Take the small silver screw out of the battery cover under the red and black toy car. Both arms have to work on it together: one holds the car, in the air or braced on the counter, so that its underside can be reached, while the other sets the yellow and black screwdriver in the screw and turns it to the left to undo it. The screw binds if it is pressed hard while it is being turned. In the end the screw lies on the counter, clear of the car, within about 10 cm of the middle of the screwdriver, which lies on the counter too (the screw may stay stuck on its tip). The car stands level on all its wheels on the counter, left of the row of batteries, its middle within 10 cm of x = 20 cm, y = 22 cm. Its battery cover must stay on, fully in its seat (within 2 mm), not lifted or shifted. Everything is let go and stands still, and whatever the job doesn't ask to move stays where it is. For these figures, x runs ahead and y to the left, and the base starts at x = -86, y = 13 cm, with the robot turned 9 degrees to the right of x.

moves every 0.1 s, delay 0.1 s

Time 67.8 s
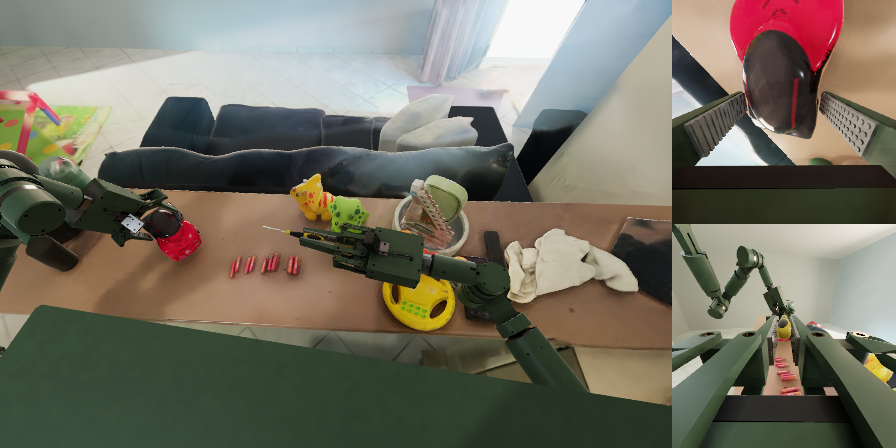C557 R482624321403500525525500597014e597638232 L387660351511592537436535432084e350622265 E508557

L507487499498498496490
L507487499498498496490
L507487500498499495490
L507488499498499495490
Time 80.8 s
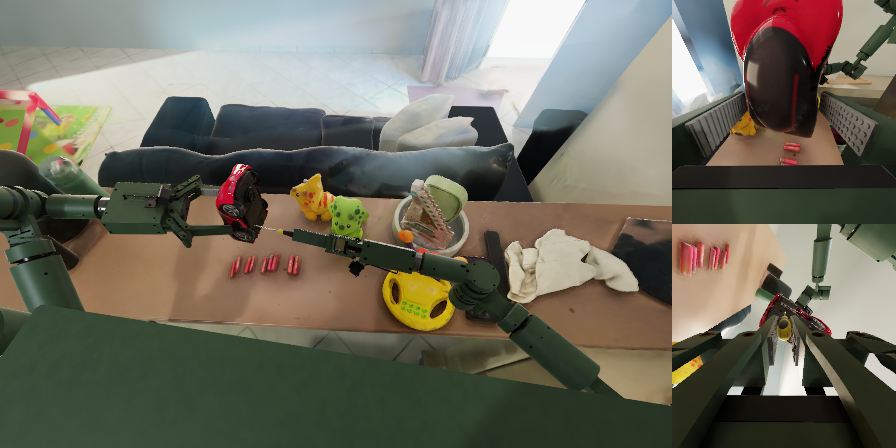C557 R478625323403500525485420442014e609635242 L450620334598518510511499401084e394637266 E508557

R500499500548500488490
R500499499548500488490
R500499499549500488490
R500499500548500488490
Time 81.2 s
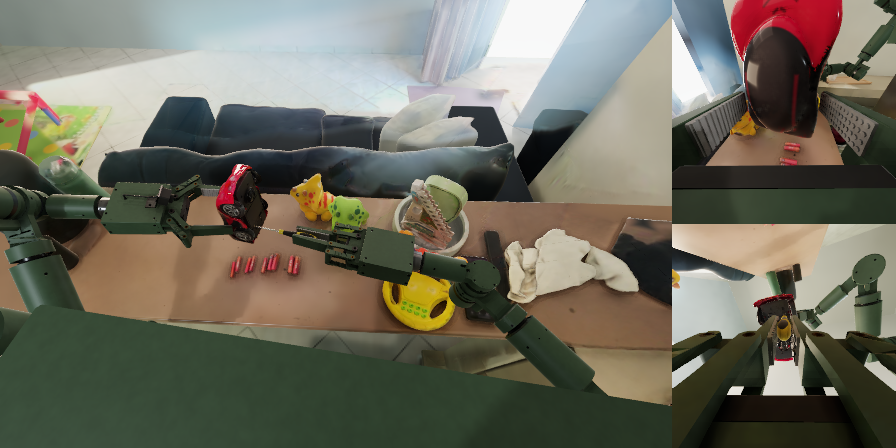C557 R478625323403500525475487404014e605636240 L450620334598518510511499401084e394637266 E508557

R499500500548500487490
R499500499549500487490
R500499500527500494490
R500499500503500500490
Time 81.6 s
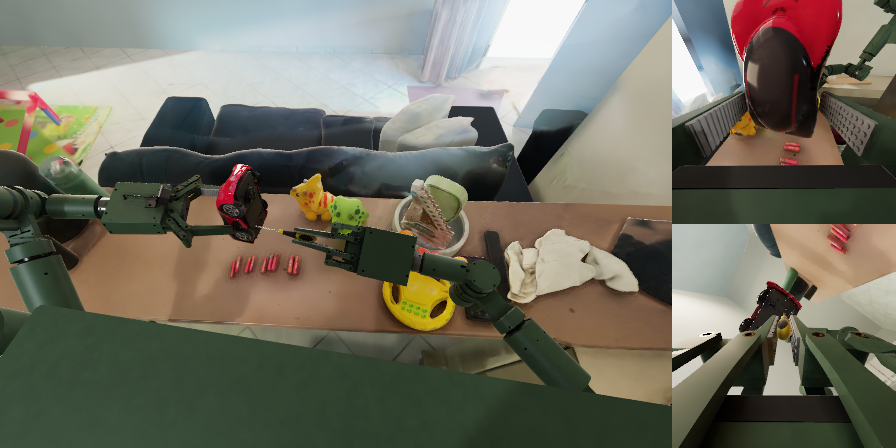C557 R478625322403501525480556420014e602637238 L450620334598518510511499401084e394637266 E508557

hold
hold
R500500500508500498490
R500500500516500496490
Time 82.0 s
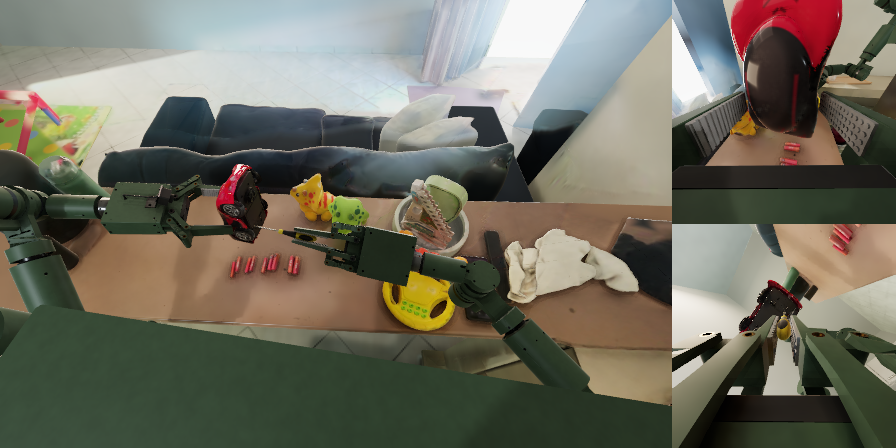C557 R478624322403500525480560422014e602637238 L450620334598518510511499401084e394637266 E508557

R500500500532500492490
R500501500546500488490
R500501500548500487490
R500500499549500487490
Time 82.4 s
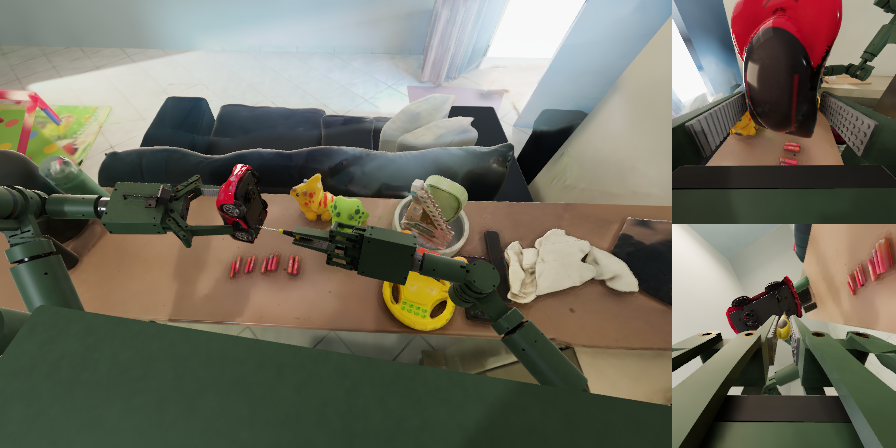C557 R478625322403500525492594467014e600637237 L450620334598518510511499401084e394637266 E508557

R500500500549500488490
R500501500549500488490
R500501500548500488490
R500500500548500487490
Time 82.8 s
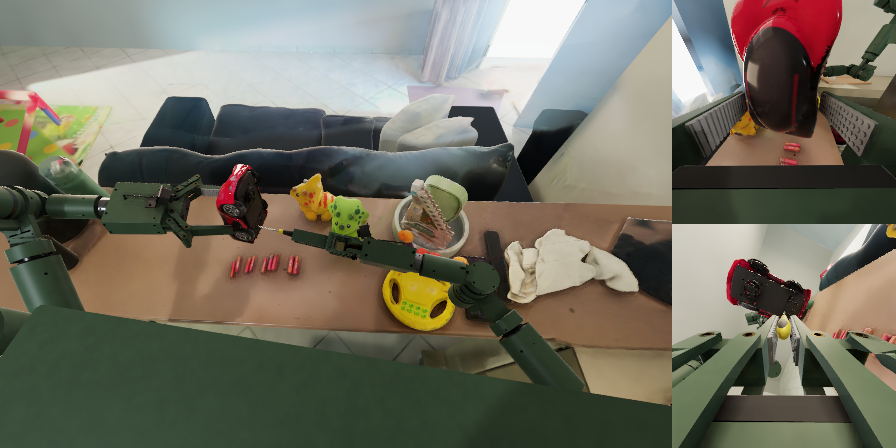C557 R478625322403500525511589544014e598638235 L450620334598518510511499401084e394637266 E508557

R500500500526500493490
R500500500504500499490
hold
hold
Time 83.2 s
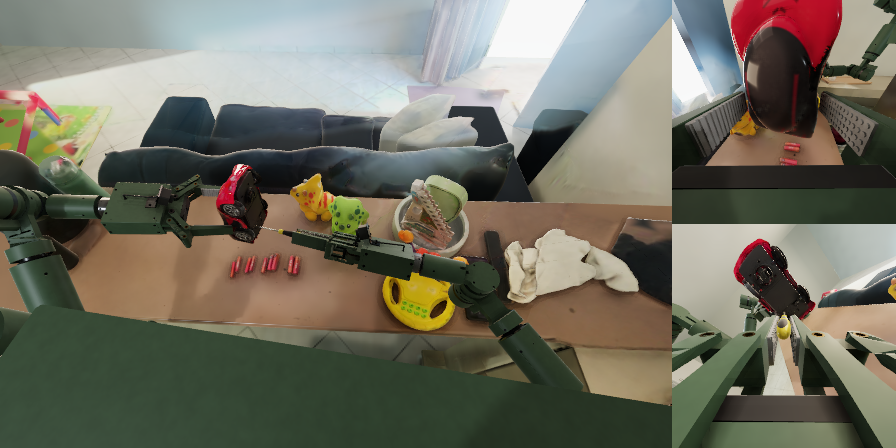C557 R478625322403500525518569570014e597638235 L450620334598518510511499401084e394637266 E508557

hold
R500500500508500498490
R500500500516500496490
R500500501532500492490
R500500501546500488490
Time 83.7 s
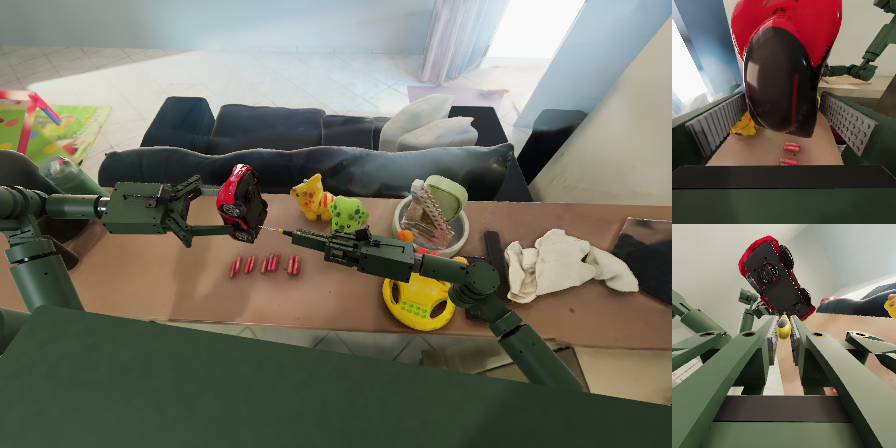C557 R478625322403500525522552583014e597638235 L450620334598518510511499401084e394637266 E508557

R500500501549500487490
R500500500549500487490
R500500501548500488490
R500500501548499488490
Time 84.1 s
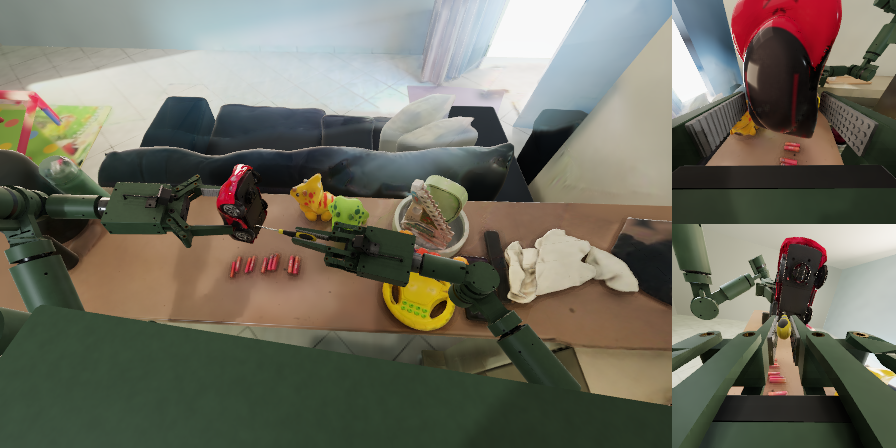C557 R478626322403500525524474594014e595638234 L450620334598518510511499401084e394637266 E508557

R500499501549500487490
R500499501549500487490
R502500500526500493490
R503499500504500499490
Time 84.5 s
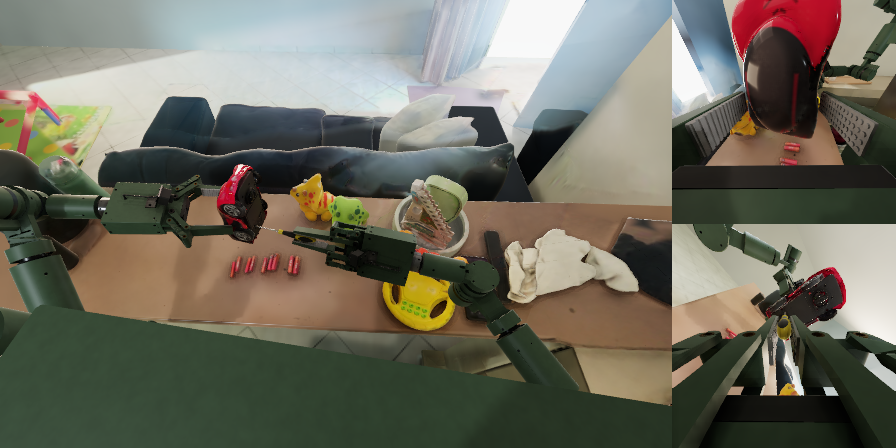C557 R478626323403500525513417554014e594638234 L450620334598518510511499401084e394637266 E508557

R503500499
R502500499
R502500500
R503500500
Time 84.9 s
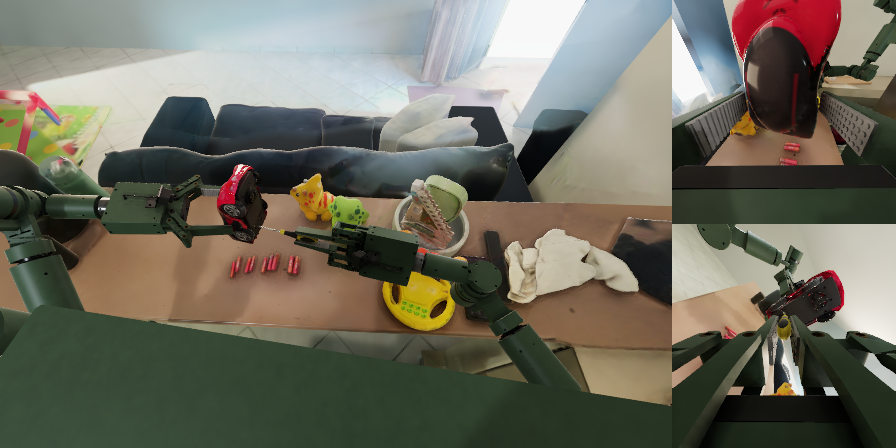C557 R479625322403500525513416552014e595638234 L450620334598518510511499401084e394637266 E508557

R503500499
R502500499
R502500500
R502500500
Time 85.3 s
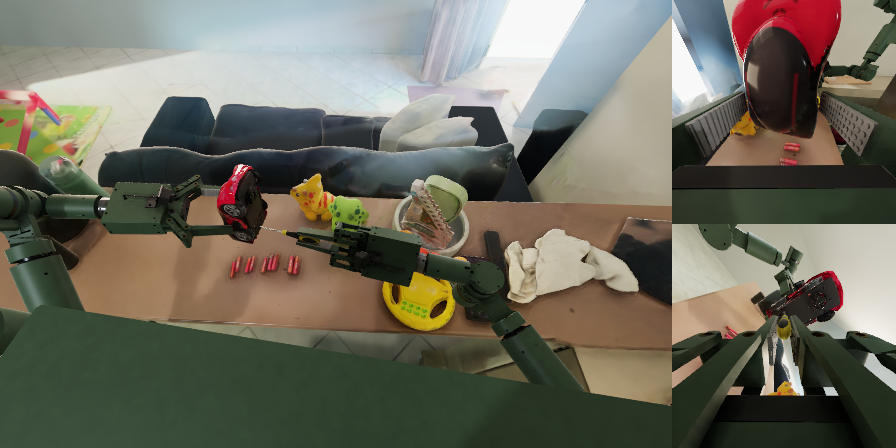C557 R480625322403500525513416552014e596638233 L450620334598518510511499401084e394637266 E508557

R502500500
R502500500482500505490
R501500499463500510490e498500498
R501500499460500510490e498500498
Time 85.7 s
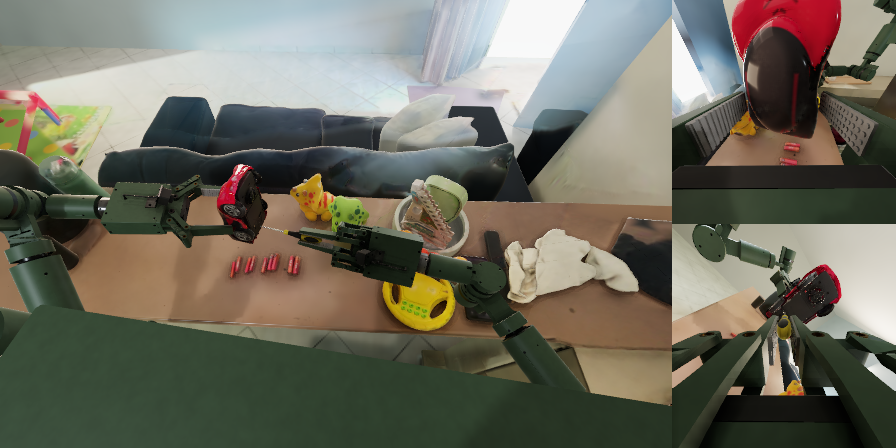C557 R481625322403500525518430569014e596638233 L450620334598518510511499401084e394637266 E508557

R501500500460500510490
R501500500460500510490
R501500500460501510490
R501500500479501506490
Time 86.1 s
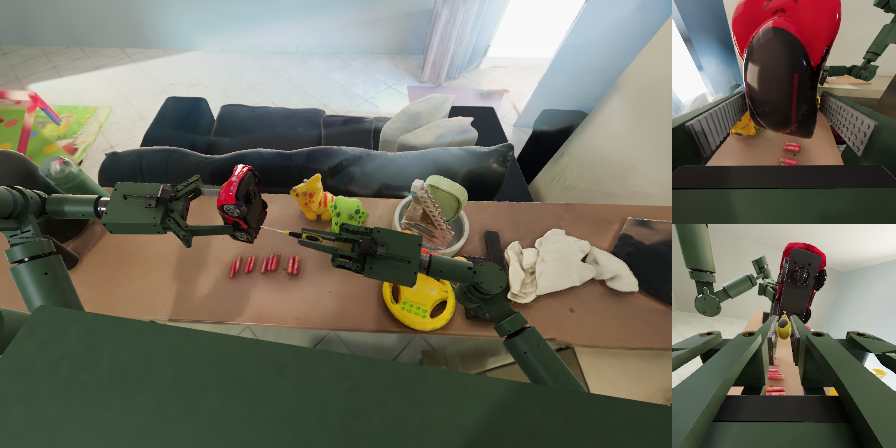C557 R481625322403500525525489596014e596638233 L450620334598518510511499401084e394637266 E508557

hold
hold
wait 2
L495506502500499501490e498500499
L482521505501499503490e490500497
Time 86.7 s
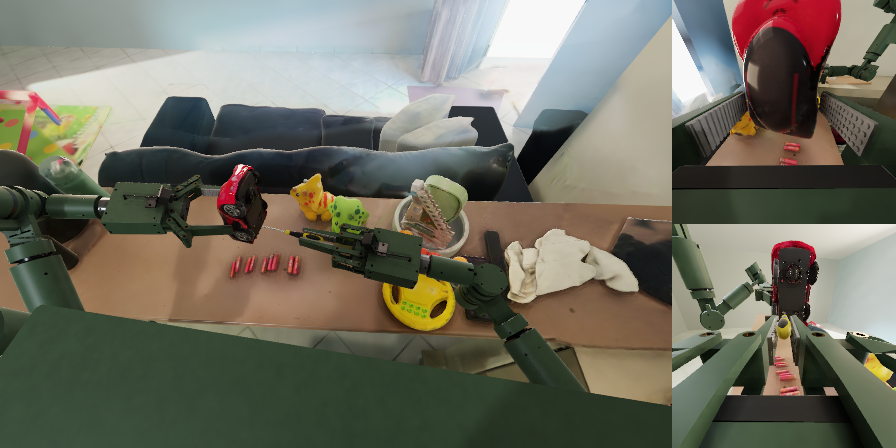C557 R482625322403500525525500597014e596638232 L449621334598518511511499401084e393637266 E508557

L466539508501498505490e480499494
L451551508501497506490e473498491
L443554504502497507490e470497491
L440551500502496507490e471495491
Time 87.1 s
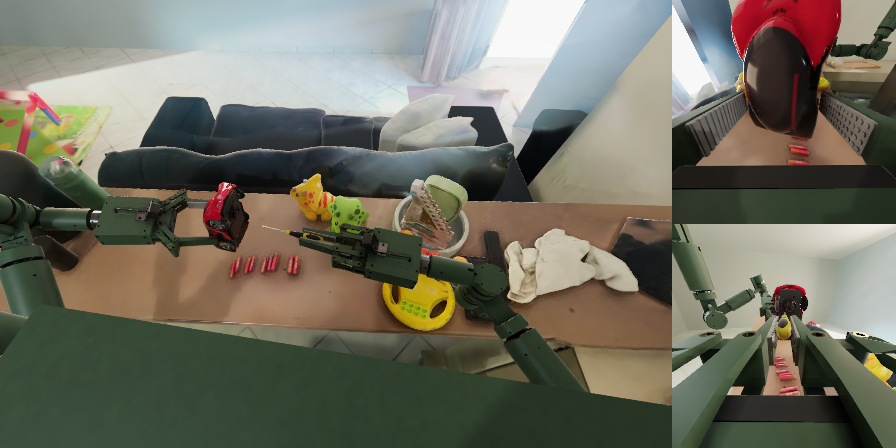C557 R482625322403500525525500597014e596638232 L433638337596525514514503401084e385637263 E508557

L443544496502496505490e473495491
L456531494502498504490e478495494
L473518496501499503490e487496497
L490506499e495499499
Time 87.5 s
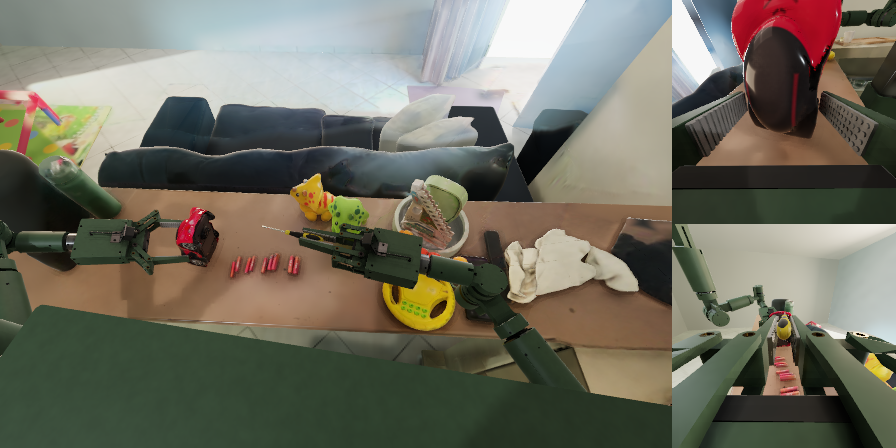C557 R481625322403500525525500597014e596638232 L412655336593532519518507402084e375635260 E508557

L498501500
hold
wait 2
L502501500502503507490
L505502499503506514490
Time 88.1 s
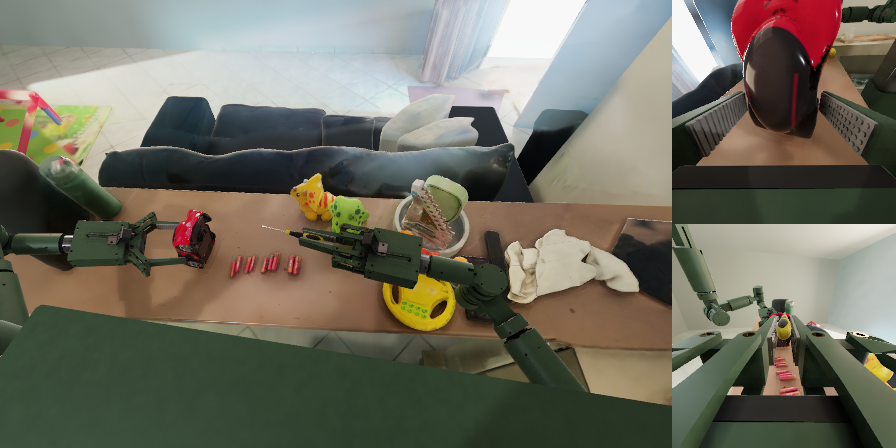C557 R482625322403500525525500597014e596638232 L410656335592534519517508402084e374634260 E508557

L506502500503507515490
L505502500504507515490
L505502500505507515490
L506502500504508515490
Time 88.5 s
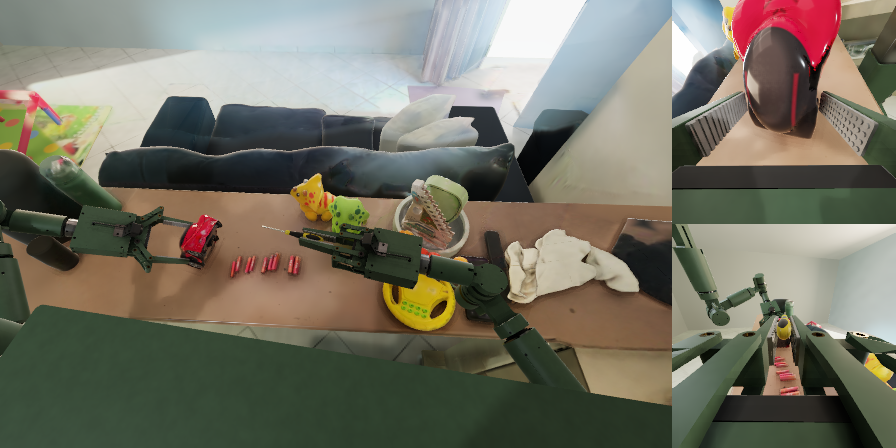C557 R482625322403500525525500597014e596638232 L413657335583554512504516401084e372634263 E508557

L506502499505508515490
L506502499506508514490
L504501499503504507490
L503501500503503507490
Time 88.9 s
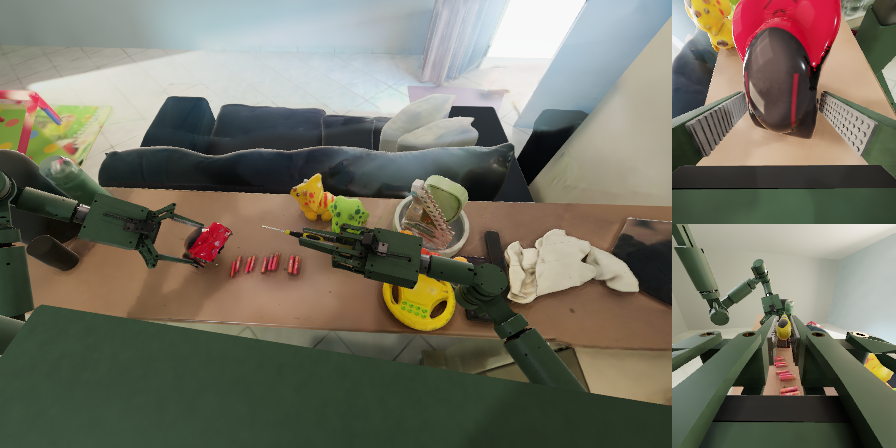C557 R482625322403500525525500597014e596638232 L415658335572569508489523403084e371633266 E508557

L503503499505506511490
L503502499504505508490
L503502498503504507490
L503502499504504508490
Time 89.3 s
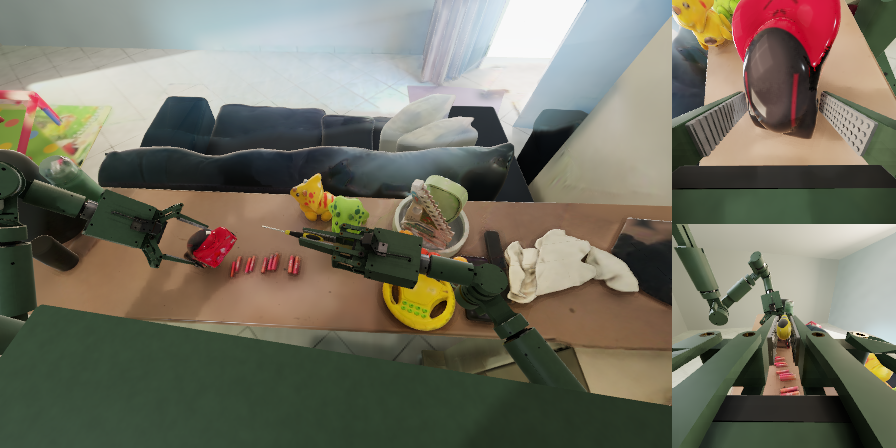C557 R482625322403500525525500597014e596638232 L417659334563577507479526406084e370632267 E508557

L503501499504504508490
L502501499503503506490
L502501499503502505490
L502502498503502505490
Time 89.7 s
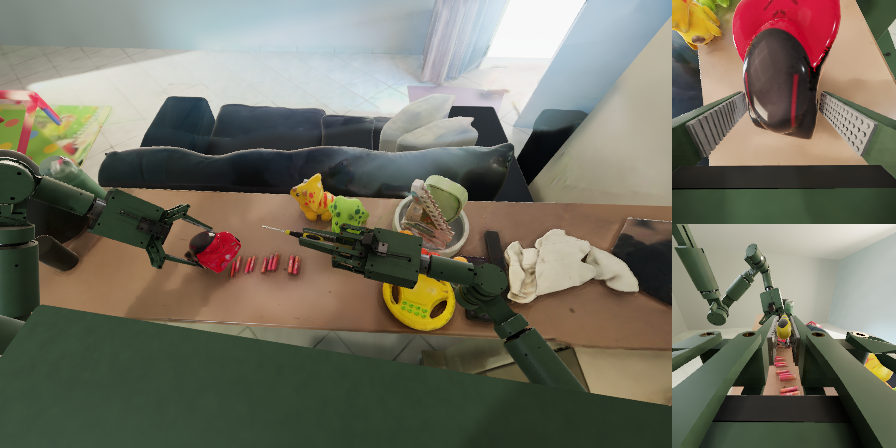C557 R482625322403500525525500597014e596638232 L418660334555583509471528409084e370632268 E508557

L502502499503503505490
L502501499503502504490
L501501499503502504490
L501501499502502504490
